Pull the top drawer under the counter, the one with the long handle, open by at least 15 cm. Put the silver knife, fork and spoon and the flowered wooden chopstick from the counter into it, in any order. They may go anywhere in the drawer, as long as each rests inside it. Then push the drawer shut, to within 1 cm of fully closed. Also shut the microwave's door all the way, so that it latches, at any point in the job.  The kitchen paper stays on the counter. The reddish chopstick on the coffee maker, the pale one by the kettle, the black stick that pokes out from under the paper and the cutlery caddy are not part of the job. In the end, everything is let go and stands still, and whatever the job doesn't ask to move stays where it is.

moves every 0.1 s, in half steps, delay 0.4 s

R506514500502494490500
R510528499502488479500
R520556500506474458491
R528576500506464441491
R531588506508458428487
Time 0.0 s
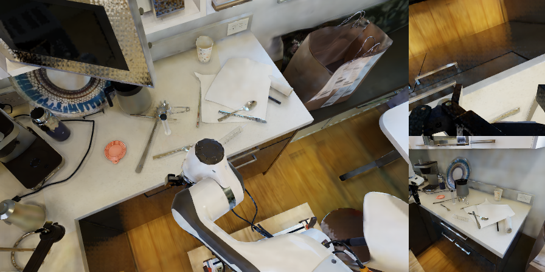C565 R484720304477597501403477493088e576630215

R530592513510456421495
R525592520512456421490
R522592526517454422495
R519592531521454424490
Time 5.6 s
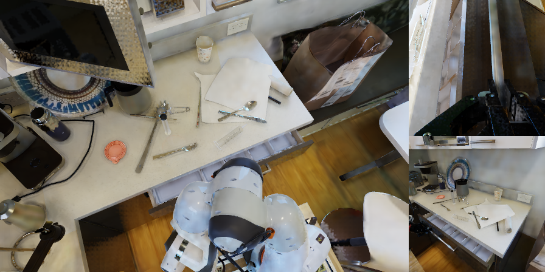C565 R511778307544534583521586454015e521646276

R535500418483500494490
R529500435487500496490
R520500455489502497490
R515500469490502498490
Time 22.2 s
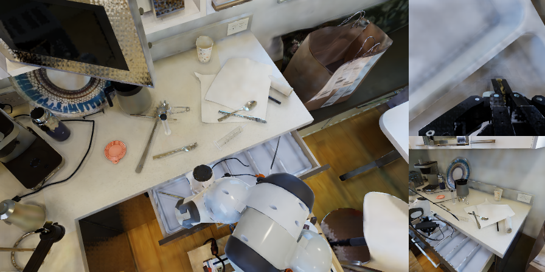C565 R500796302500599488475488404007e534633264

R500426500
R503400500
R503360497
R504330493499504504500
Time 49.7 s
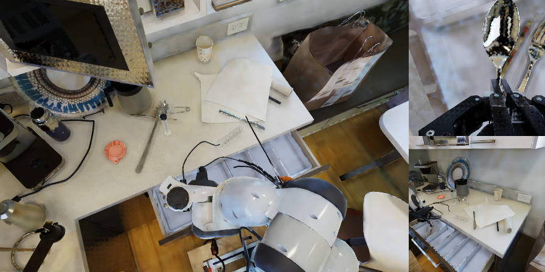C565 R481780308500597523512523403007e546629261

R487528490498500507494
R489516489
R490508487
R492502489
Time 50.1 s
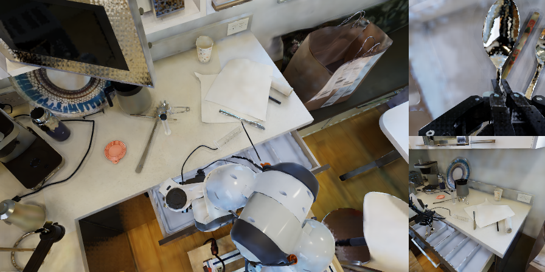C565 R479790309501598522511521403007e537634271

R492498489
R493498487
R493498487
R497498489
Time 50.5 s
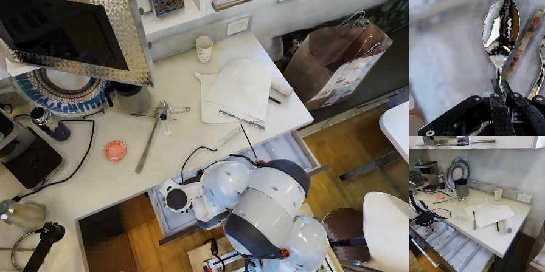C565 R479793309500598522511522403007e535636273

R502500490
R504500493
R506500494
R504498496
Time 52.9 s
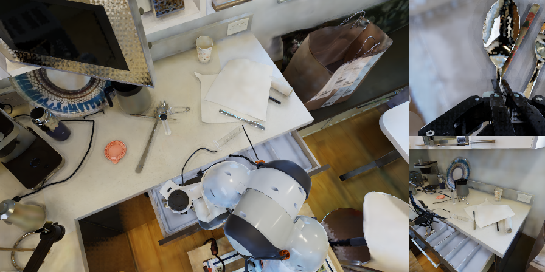C565 R478793308498598521511521403007e535636272

R510414502
R517376500504498496500
R523346500506496497500
R532326508506498497500
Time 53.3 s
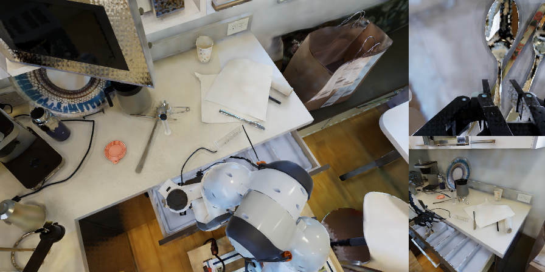C565 R477791307498598520509520403029e537634270

R541316516506500497500
R560334548501510499500
R573356572496516499500
R585392604490524498500
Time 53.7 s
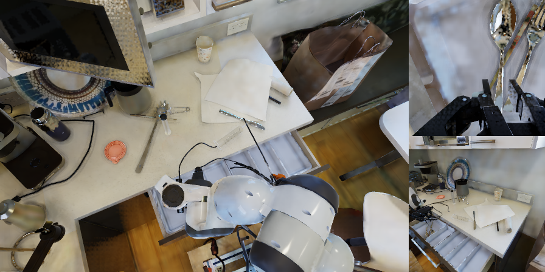C565 R476775308499598520508520402028e547628259

R587420627486528500500
R587440644483530500506
R584452653483530500506
R583464657483528500506
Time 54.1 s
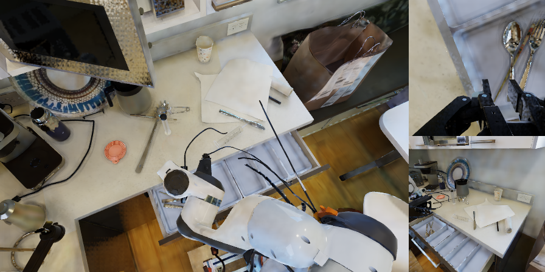C565 R485751315501598522502522402028e563624242

R580476660482528501500
R578492664482526501500
R581504669482522501500
R584518672484520501500
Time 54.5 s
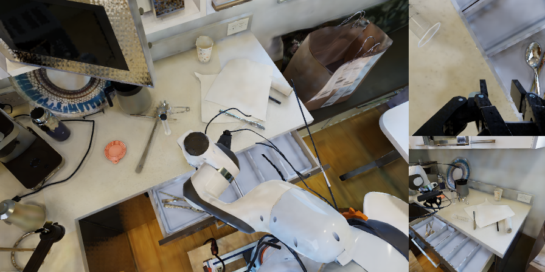C565 R500739334503599516485517403035e568624242

R585526674484518501500
R587536672487516501500
R587544672487514501500
R580546660489510503500
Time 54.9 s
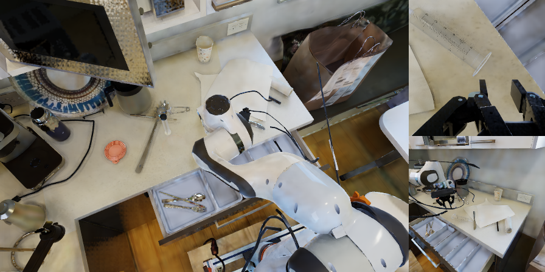C565 R514735355503600509471510405035e564625251

R570546647489508503500
R552542617490504501500
R535536594492502500500
R517528564
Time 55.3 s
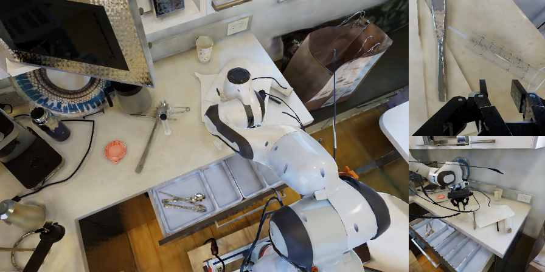C565 R529737376501600505461505408035e559627266

R506520544
R501516530
R501514521
R501514518
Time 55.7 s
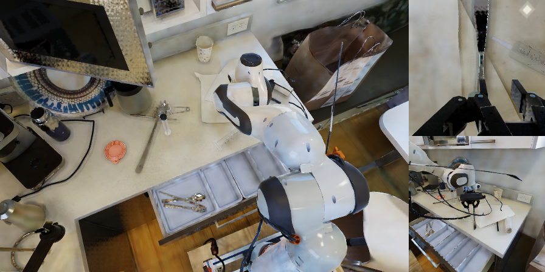C565 R538741390500600502457502410035e556632278

R503516517
R503516517
R505512514
R503508509
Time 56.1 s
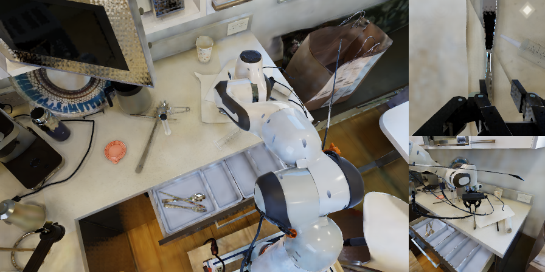C565 R538742393501600501457501410035e555633281

R501502504
hold
R500494497
R499494496
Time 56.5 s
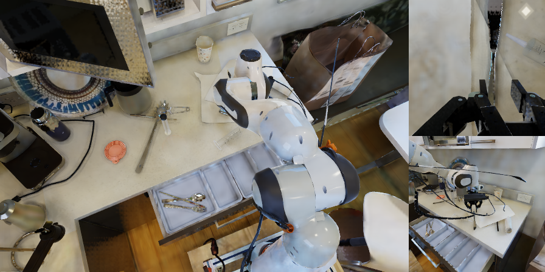C565 R538744395501600500458500409035e554635283

R500496494
R500498494
R500498494
R500498494
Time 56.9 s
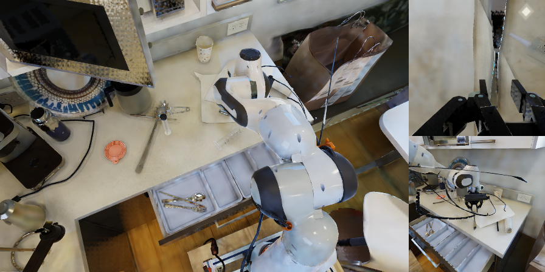C565 R538744396501600499458500409035e554635285

R500498494
R500498494
R499510493501500501493
R496522493501500501493
R496544493501500501493
R494560497
R494562503
R493560507
R491552511
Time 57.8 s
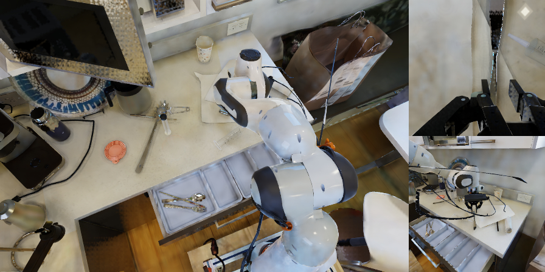C565 R538745395501600499458499409029e554635285

R493542513
R494534514
R494530514
R494526514
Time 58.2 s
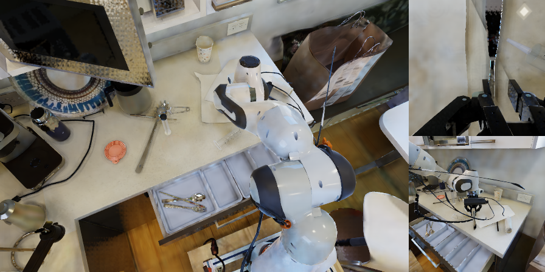C565 R538752393500600498457499410028e554636286

R493526513
R494526511
R494526511
R494524511504498499472
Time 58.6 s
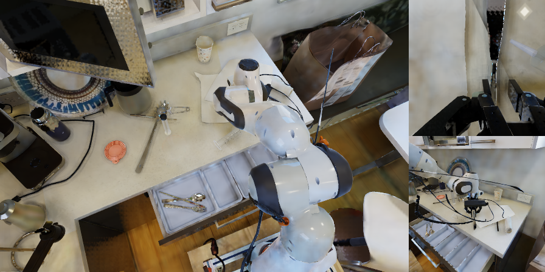C565 R538755393500600498457499410028e553637287

R496522513504498499472
R496518513504498499475
R496516513503498500485
R496516513503498500489
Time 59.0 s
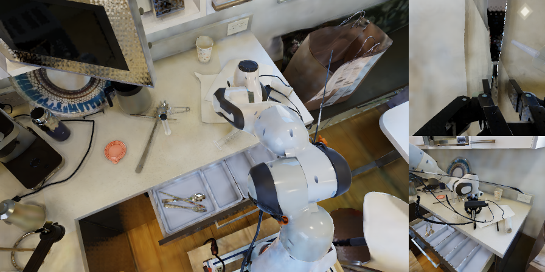C565 R538756393500600498457499410027e553638288

R496514513503498500489
R496486513503498500489
R496460510
R489430494504498499490
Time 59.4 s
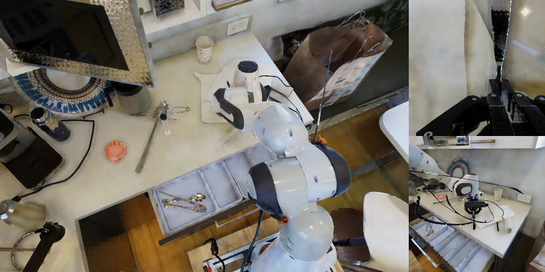C565 R538757393501600498458499409012e553638288

R480402480
R475406460503498494490
R474418447502498493490
R484446452502500493490
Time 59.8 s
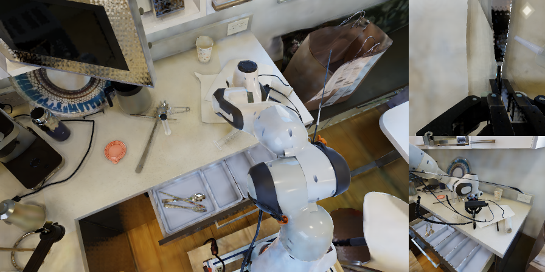C565 R537756394500600500458500409011e553637287

R496470459500502492490
R509482469499504493490
R514486478499504493490
R513486482500506494490
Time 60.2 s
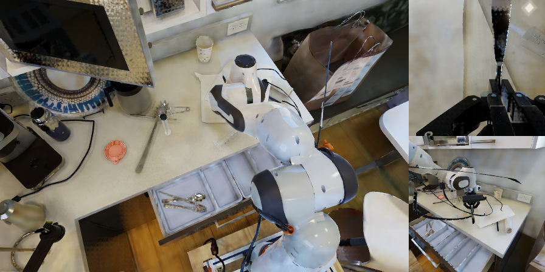C565 R532746393499600503461502408011e554634283

R513484485500506494490
R510484485500504494490
R506486489
R503492492
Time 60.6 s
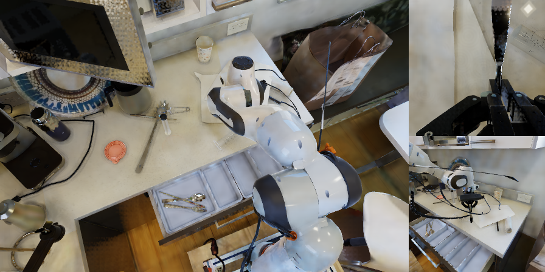C565 R531745390500600502462502408011e554633280

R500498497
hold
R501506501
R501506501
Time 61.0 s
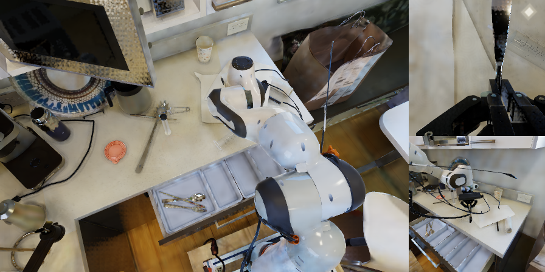C565 R532743389502600503460503408011e555632278

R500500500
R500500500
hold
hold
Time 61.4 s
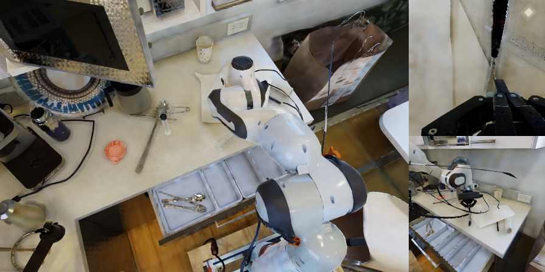C565 R532742388502600503460503408000e555632277

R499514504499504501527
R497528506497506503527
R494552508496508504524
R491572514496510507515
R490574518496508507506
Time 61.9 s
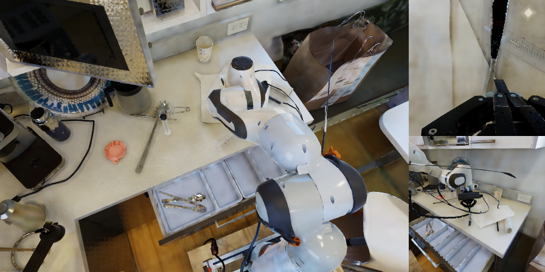C565 R532742388503600502460503408002e555632277

R488568520498506507500
R490552521501504507500
R490538521503504509500
R490528518503504509500
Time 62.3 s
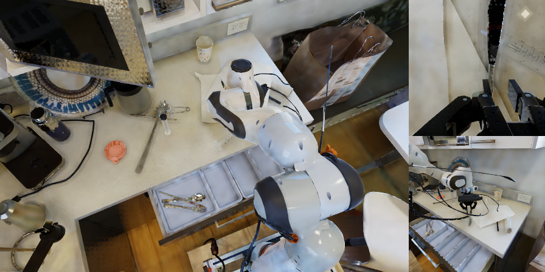C565 R533747387503600500458501409027e554633279

R490524518503502509500
R491520517503502509500
R491520517503502509500
R490518515503502509500
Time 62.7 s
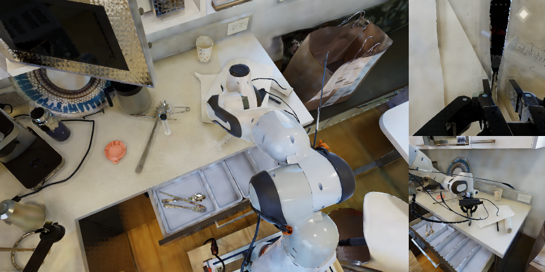C565 R533755387503600498457500410028e552635283

R491516514503502509500
R491514514503502509473
R491514514503502509473
R491512514503502509476
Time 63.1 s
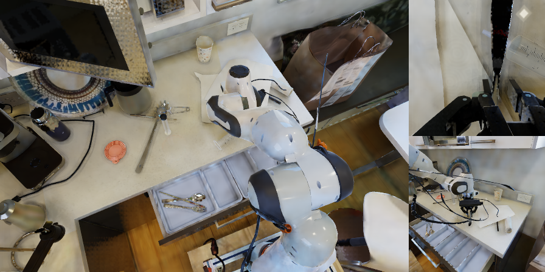C565 R533756387503600499456500410028e552635284

R491512514501502507486
R491510511503500506489
R491510508501498504489
R491484506500496503489
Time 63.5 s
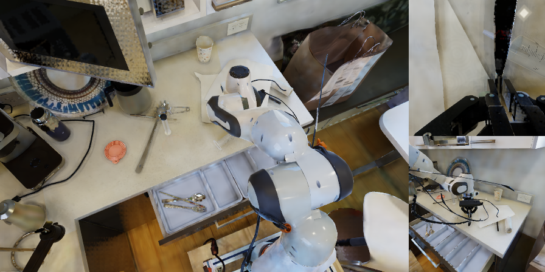C565 R532756387503600499456500410013e552636284

R496458501
R486430488501496499490
R479406473503496497490
R474408459503494494490
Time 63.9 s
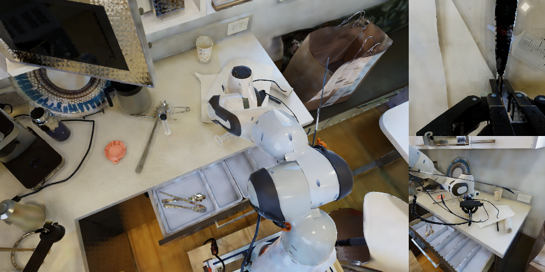C565 R532757389500600500454500411011e552636284

R475418449504494493490
R488444453503498492490
R502464459502500490490
R513476470499502490490
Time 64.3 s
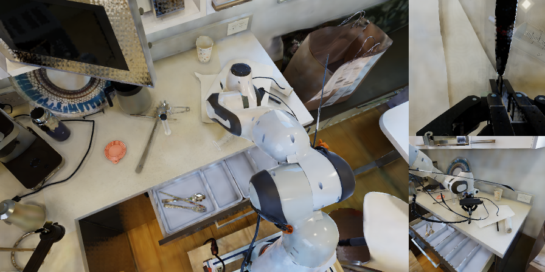C565 R529752389499600502456501410011e553635283

R517482478499504490490
R516482482500504492490
R517480483500504492490
R513480485500502494490
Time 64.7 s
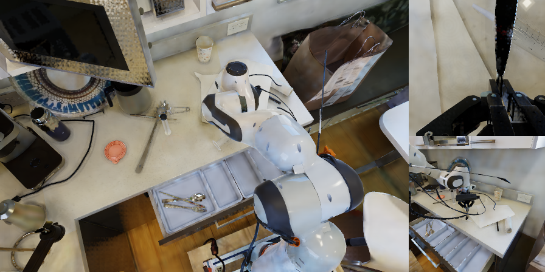C565 R524746386498600503459502409011e554632277

R507482487
R504490493
R503496497
hold
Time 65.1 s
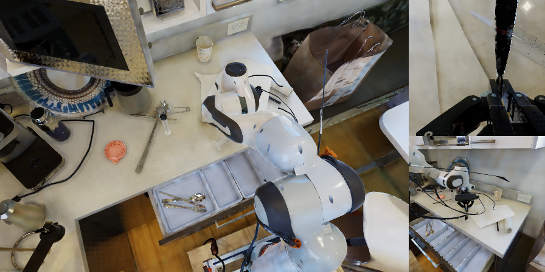C565 R526745384501600503458503409011e554631276

R500506503
R500504503
R499504504
R497502506
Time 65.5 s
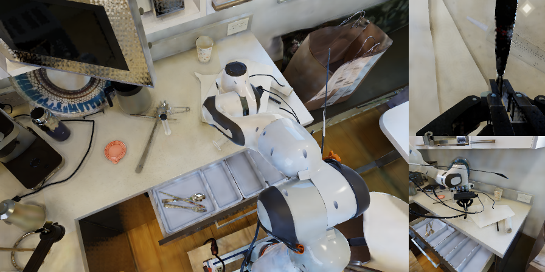C565 R526743383502600503458504409011e555630274

R497502506
R498502507
R500502506
R500502506
R486500486
R474496464503498497490
R447488420504496496490
R428480380506496494490
R412474346509494497490
R411470328511492497490
